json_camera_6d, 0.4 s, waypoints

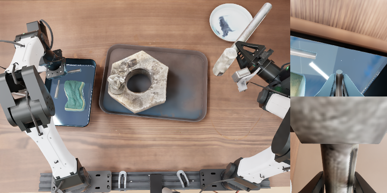R 295 -158 778, -72 -67 19, 1 -28 -96, 31. L -318 -96 958, 12 27 96, -22 -93 29, 8. Camera 913, 1 -30 -95
{"right": {"position": [0.295, -0.158, 0.778], "rotation": [-0.696, 0.688, -0.206, 0.007, -0.281, -0.960], "gripper": 0.031}, "left": {"position": [-0.318, -0.096, 0.958], "rotation": [-0.969, 0.241, 0.051, -0.217, -0.932, 0.290], "gripper": 0.008}}

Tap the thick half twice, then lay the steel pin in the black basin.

{"right": {"position": [0.295, -0.158, 0.778], "rotation": [-0.696, 0.688, -0.207, 0.008, -0.281, -0.960], "gripper": 0.000}, "left": {"position": [-0.318, -0.099, 0.954], "rotation": [-0.970, 0.238, 0.050, -0.216, -0.936, 0.278], "gripper": 0.000}}
